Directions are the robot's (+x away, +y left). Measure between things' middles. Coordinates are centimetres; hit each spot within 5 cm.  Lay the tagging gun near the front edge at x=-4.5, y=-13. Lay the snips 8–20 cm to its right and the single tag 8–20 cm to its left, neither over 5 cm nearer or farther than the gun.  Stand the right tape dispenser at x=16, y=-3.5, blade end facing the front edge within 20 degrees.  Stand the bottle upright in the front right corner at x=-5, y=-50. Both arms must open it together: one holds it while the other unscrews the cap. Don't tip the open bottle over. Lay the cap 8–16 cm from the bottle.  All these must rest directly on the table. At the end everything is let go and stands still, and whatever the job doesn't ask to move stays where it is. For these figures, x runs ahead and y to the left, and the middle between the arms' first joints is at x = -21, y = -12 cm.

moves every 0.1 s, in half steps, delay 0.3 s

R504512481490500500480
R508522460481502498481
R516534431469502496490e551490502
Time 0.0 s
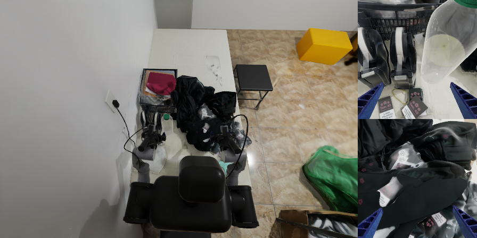C563 R566764363490558581599497514104e574759257 L454769362513562577599498486104e444760256

R520548408458502496500e568486502
R524552399456502493500
R520552398454502495500
R520552398454502495500e675416505
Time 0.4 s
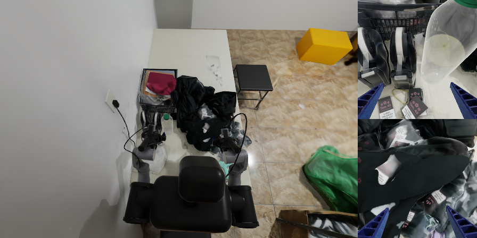C563 R569772348493575565599499512085e583756257 L454769362513562577599498486104e444760256

R533558393451500490500e642410505
R525558395452502494500
R526554399454502495500
R522548410458502496500e542458504
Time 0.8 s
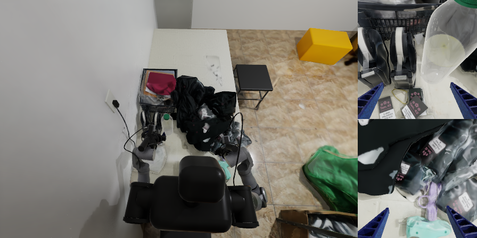C563 R573784326496593536599501510085e605746258 L454769362513562577599498486104e444760256

R520542420464502495500e531466504
R514528448477502497500
R506518470485502499500
R505508485492500500500e514482507
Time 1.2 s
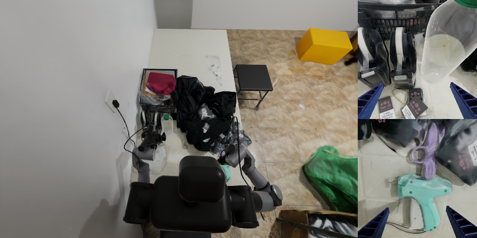C563 R577794306499600505600500508085e616736259 L454769362513562577599498486104e444760256

R501502494e514482507
hold
hold
hold
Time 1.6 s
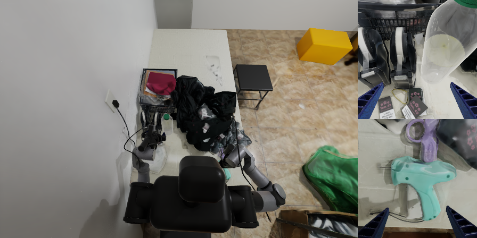C563 R578796303500600500600500508085e617734259 L454769362513562577599498486104e444760256

R502514498500502500500
R504528497
R507548494500504498500e511486494
R509560494e513484495
R511556494
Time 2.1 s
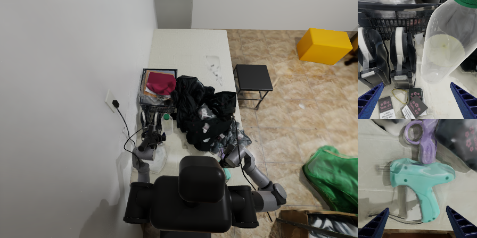C563 R579798303499600500600500507085e618733259 L454769362513562577599498486104e444760256

R503546495
R499532496
R501520496e507490507
R502510498e510486508
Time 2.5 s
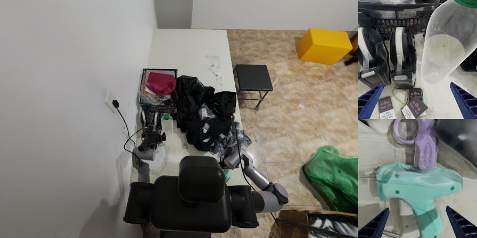C563 R580809303500600501600500506085e619732258 L454769362513562577599498486104e444760256

hold
R500500500500502500460
R500500500500502500460
R500500500500500500460
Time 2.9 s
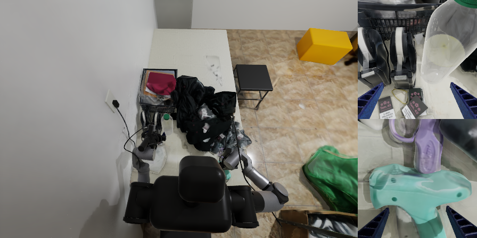C563 R580812303500600500600500506085e619731258 L454769362513562577599498486104e444760256

R500500500500500500460
R500500500500500500460
R500500500500500500460
R500500500500500500460
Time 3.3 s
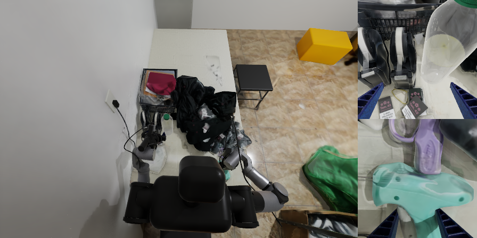C563 R580812303500600500600500505053e619731258 L454769362513562577599498486104e444760256

R497486496
R496474493
R494454489
R492440483e525460511
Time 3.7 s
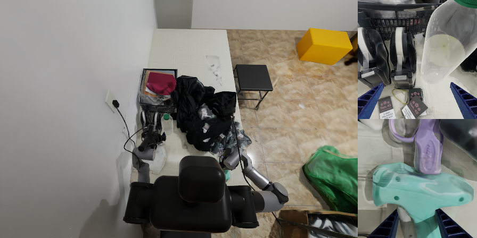C563 R579811302500600500600500505053e620730258 L454769362513562577599498486104e444760256

R494462491e519468510
R498488500
hold
hold
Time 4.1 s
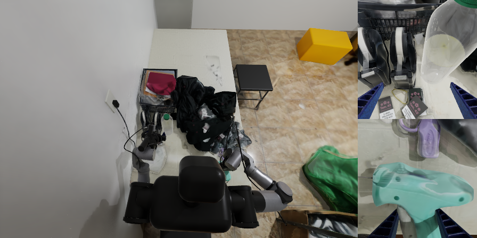C563 R579802300500600500600500505053e622727259 L454769362513562577599498486104e444760256

hold
R473500497
R446500497
R405500495
R379502497e437550578
R364502495e422546588
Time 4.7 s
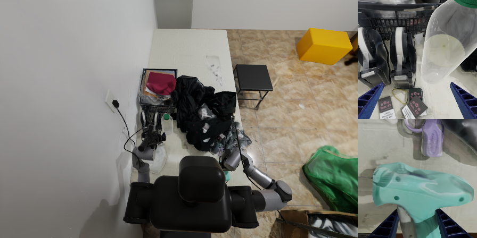C563 R571802299501600500600499504053e617731265 L454769362513562577599498486104e444760256

R372502496
R372502494
R372502494500500500490
R387506497
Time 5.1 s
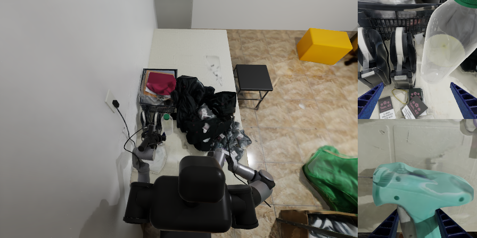C563 R543802298500600500600500504053e601740279 L454769362513562577599498486104e444760256

R401512496
R434522499e444494536
R461530500e472486530
R488532502
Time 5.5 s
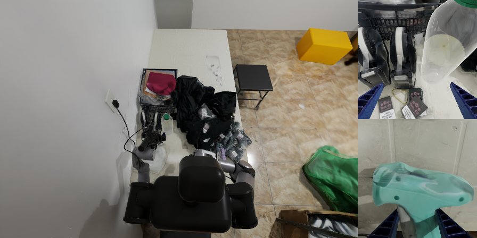C563 R520804297499600500600501504053e584744290 L454769362513562577599498486104e444760256

R496532499
R500524500
R502516498e507478525
R500506498e508476527
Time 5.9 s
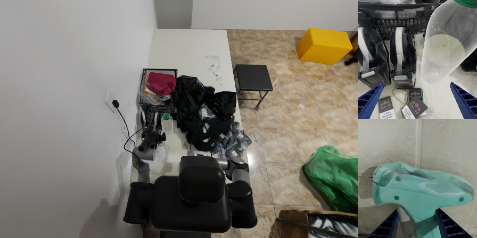C563 R517810297500600501600500504053e579743294 L454769362513562577599498486104e444760256

R506502507
hold
hold
hold
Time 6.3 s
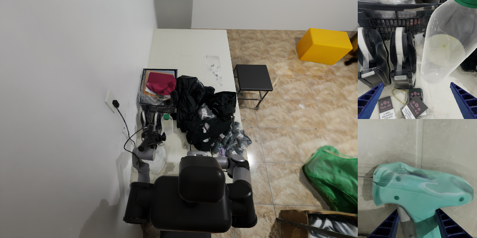C563 R517812297500600500600500504053e580741296 L454769362513562577599498486104e444760256

hold
R500500500500500500528
R500500498500500500528
R500500498500500500523
R500500500500500500505
hold
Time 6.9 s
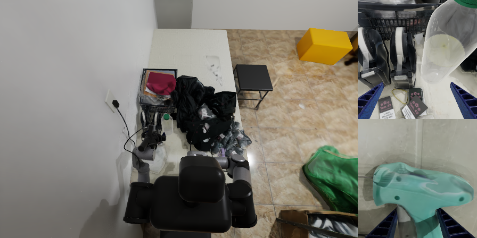C563 R517812297500600500600500504075e580741296 L454769362513562577599498486104e444760256

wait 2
R500484500
R500466500
R514450507e517462531
R527442513e530448539
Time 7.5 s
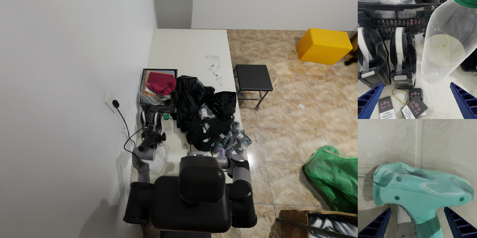C563 R517811297500600500600500504080e580739297 L454769362513562577599498486104e444760256

R568460531502498500464
R598480537500496502464
R617492541500498500478
R616494539e604434470
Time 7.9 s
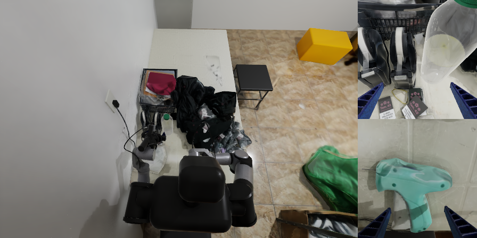C563 R524801299500600500600500505067e588732300 L454769362513562577599498486104e444760256

R621494542e597430464
R623494544502500498500
R621496542500500500500
R621496542500500500500
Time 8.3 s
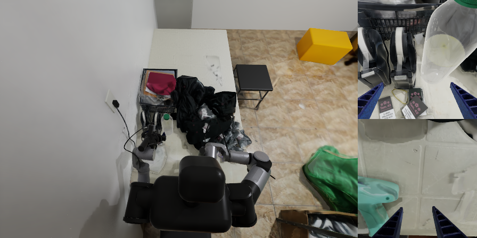C563 R548799308499600500600501507045e608720294 L454769362513562577599498486104e444760256

R610496538
R594498532500500498500
R564498522e517486474
R542498516e510496481
